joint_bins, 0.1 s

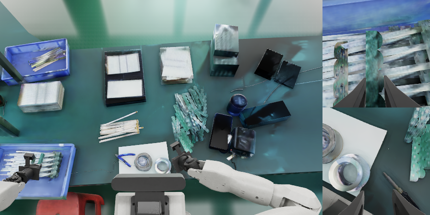R joints -32 -62 70 133 -91 -37 -50, 385 -117 145, 44 27 -86, 50 -87 -2, 35. L joints 27 99 -82 -99 85 -3 2, 375 630 73, 61 -5 -79, -12 -99 -3, 22. Camera 32 -32 1368, 47 0 -88, -1 -100 0

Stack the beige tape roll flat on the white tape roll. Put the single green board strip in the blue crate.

128 128 128 128 128 128 128 102 128 128 128 128 128 128 127 114
